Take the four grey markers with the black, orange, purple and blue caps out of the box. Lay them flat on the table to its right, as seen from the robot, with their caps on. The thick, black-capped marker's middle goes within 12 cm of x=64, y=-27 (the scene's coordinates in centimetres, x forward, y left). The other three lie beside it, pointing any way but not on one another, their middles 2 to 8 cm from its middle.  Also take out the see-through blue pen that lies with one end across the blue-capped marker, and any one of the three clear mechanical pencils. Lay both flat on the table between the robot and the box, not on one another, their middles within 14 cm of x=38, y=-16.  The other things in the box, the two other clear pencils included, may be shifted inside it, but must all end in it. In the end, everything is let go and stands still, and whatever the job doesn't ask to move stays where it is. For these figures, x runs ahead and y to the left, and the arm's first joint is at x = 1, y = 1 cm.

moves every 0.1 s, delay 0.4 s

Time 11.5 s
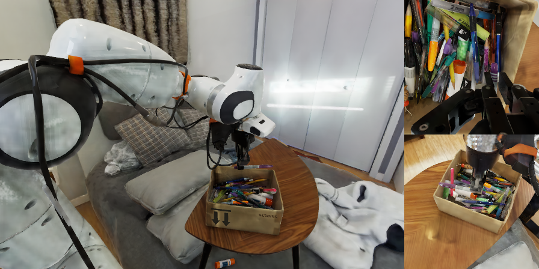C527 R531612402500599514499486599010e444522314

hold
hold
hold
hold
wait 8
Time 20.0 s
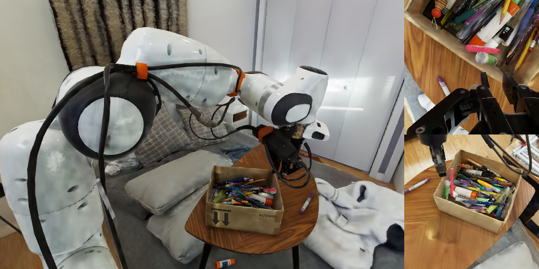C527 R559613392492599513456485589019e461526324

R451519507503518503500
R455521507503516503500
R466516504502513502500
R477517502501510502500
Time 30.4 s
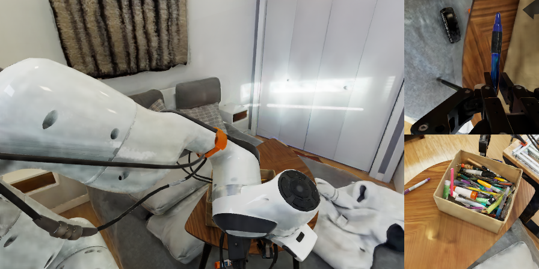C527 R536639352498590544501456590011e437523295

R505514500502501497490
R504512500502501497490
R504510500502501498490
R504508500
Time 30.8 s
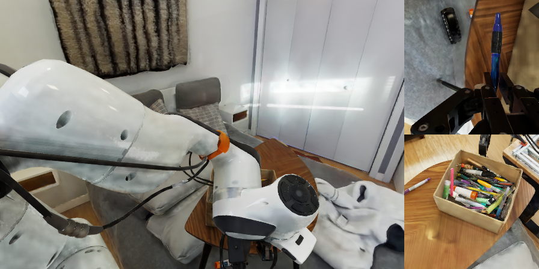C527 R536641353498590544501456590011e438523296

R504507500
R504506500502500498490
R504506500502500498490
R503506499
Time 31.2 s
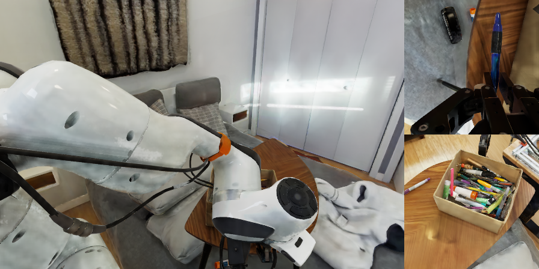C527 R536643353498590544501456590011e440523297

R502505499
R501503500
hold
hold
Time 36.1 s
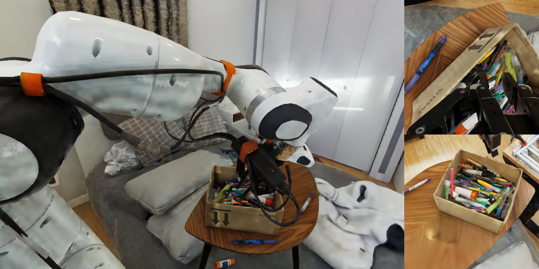C527 R526609369461591515442463573019e448522306

R495514533494479504500
R493519535493477504500
R495517528494481503500
R491524526494479503500
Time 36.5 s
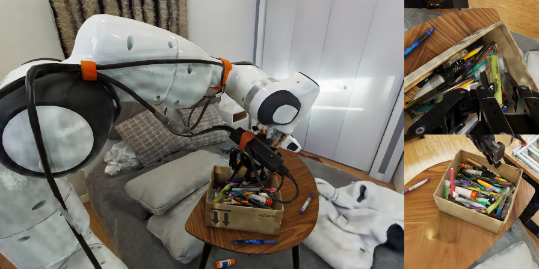C527 R523610379456590503431464562019e453523315

R489528521494478504500
R490526516495481504500
R492526510495485503500
R494524504496489501500
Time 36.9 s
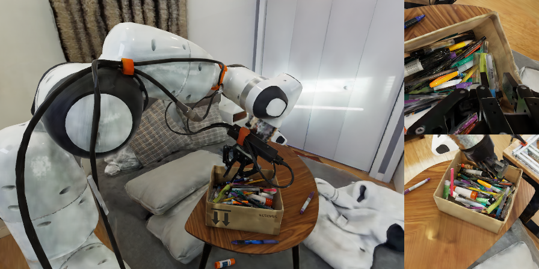C527 R519613388453588491422463551019e458525324

R495522500497492501500
R494520499498493500500
R494519499499494500500
R494519499500494500500
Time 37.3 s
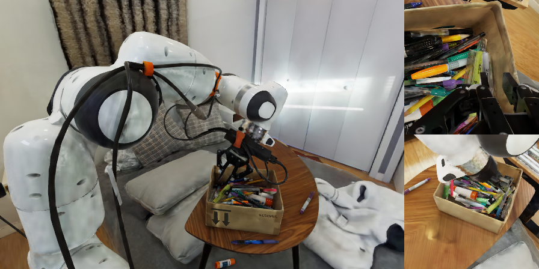C527 R515619391452586481417462541019e460527330

R495519501500495499500
R495519501500495499500
R495518501500495498500
R496517501500495498500
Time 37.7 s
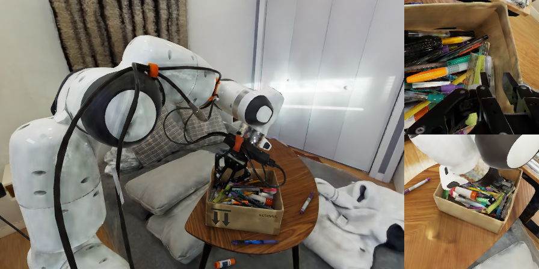C527 R513624390451584477416462537019e461527332

R497515502500496498500
R498512502500496498500
R499510503501497498500
R500509503501497498500
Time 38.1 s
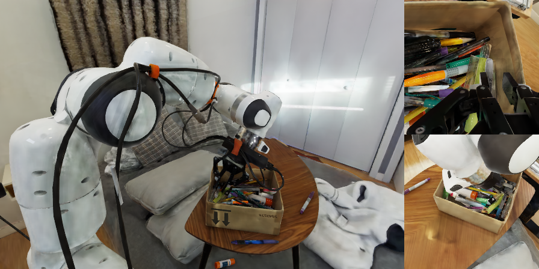C527 R511626390451584476415461536019e461527332

R500509503501497498500
R499509503501497499500
R499508502500497499500
R499505501
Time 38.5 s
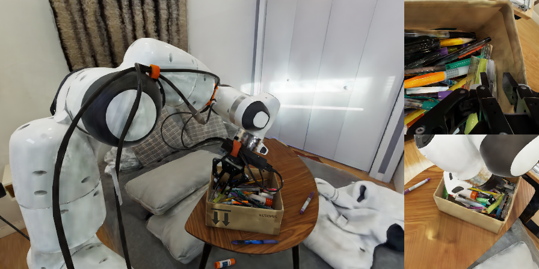C527 R511627390451584475415461536019e460527332

R501503501
hold
hold
hold
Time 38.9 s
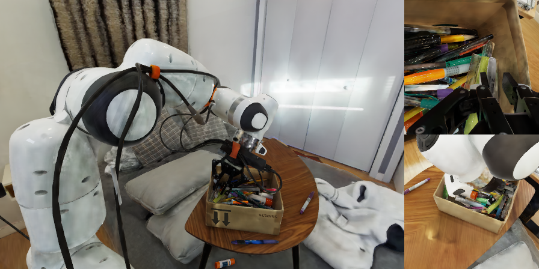C527 R511629390453584475414462534019e460527332

hold
R498505498
R495509497
R494509497
R494508497
R495504498
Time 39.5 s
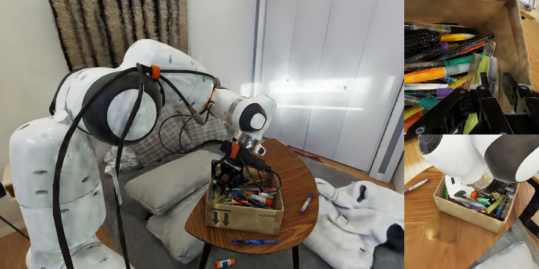C527 R511630390453585474413462533019e460527333

R496502499
R496502499
R496502499
R496502499500500500481
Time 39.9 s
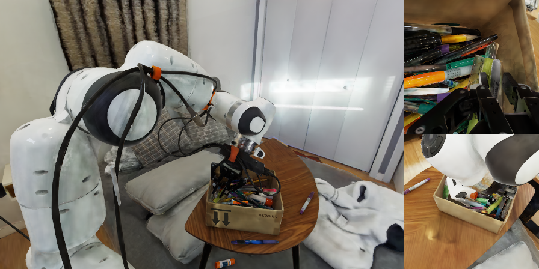C527 R510632389453584474414462533019e460527333

R496502499500500500480
R496502499500500500484
R496503499500500500488
R496503499500500500488
R496502499500500500488
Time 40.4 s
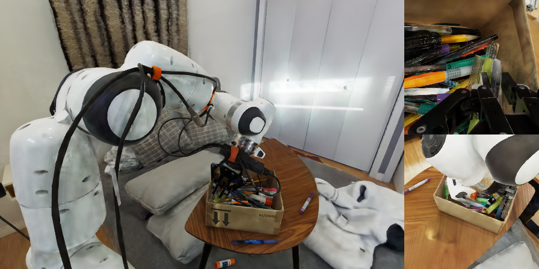C527 R510632389453584474414462533015e460527333

R496502499
R496502499
R497502499
R497502499
R499489499
R501476499
R503467499503500497490
R506459499506499494490
R507458498510499490490
R507461498514498487490
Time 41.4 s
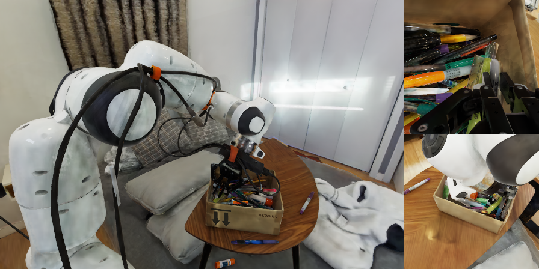C527 R510632390453585474413462533013e460527333

R507467497517498484490
R504471495518498483490
R503473494518498483490
R502474493518497483490
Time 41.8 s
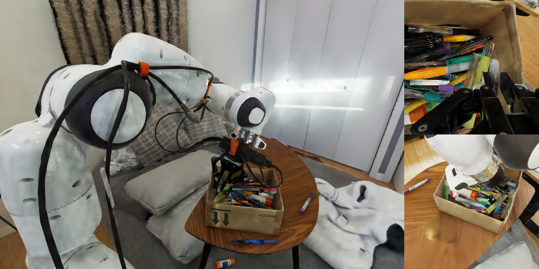C527 R512624390460589479411466530013e457525327

R500481493513498488490
R497487493508499493490
R497493495504500497490
R500496497
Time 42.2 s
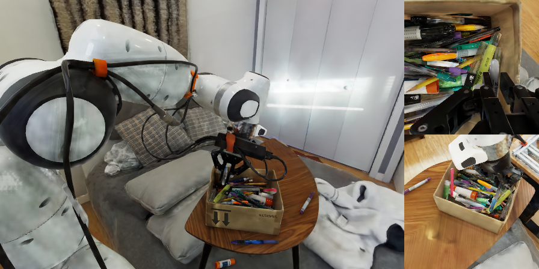C527 R516616391476597494405478523013e449522313

R502497498
R502496498
R502496498
R502496498
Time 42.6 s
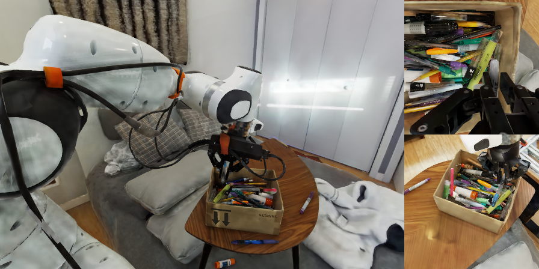C527 R515613390483599502403483519013e444522304

R501497499
R500498499
hold
hold
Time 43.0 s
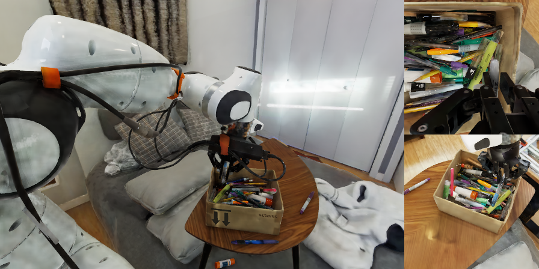C527 R516613389484599503403484520013e443522304

hold
hold
R514499504499503500490
R528497509499506499490
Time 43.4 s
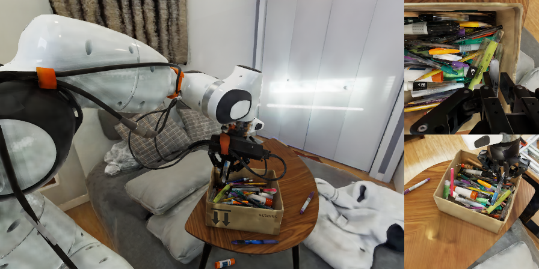C527 R516612389484599503403484520013e443522304

R542496513499509498490
R537498514498508499490
R541501517498510499490
R544502520498511499490
R550501522498513499490
R540501520498511500490
R542502521498511500490
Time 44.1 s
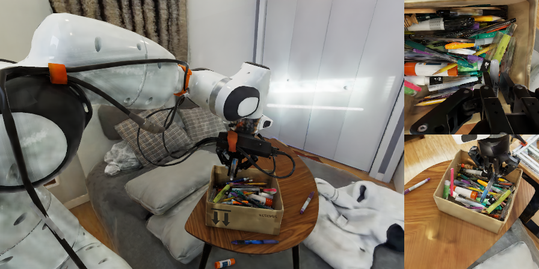C527 R523611390486599504404486523013e445522306

R543503523499512500490
R548502524499513500490
R538503521500511501490
R540504522499511501490
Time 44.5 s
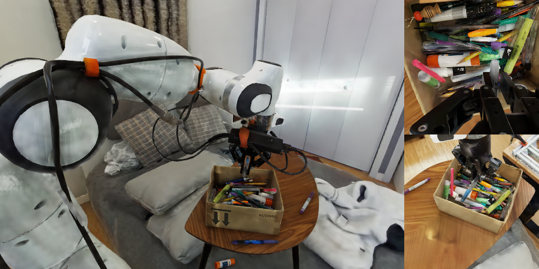C527 R535611393490599503406489532013e451522315

R542506523499512501490
R547506525499513500490
R536506522499510501490
R537508522499511501490
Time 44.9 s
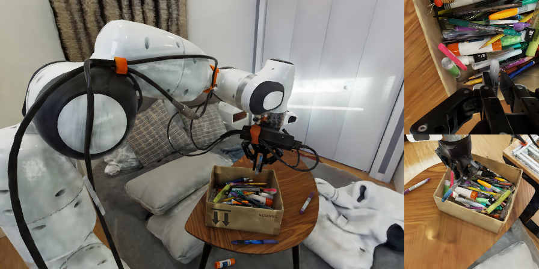C527 R546611396492600503409492540013e456524323

R539510523499512501490
R544510524499513501490
R534509520499510501490
R535513521499510501490
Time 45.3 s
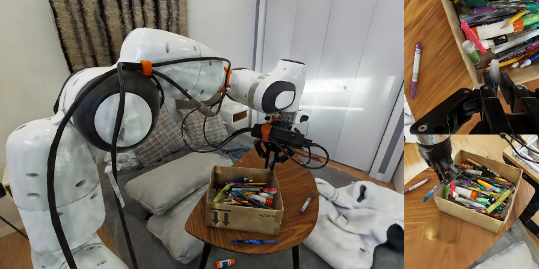C527 R557612400495600503412494548013e463527330

R536517522499511501490
R541520524499513501490
R532517520499510501490
R530524520499510501490
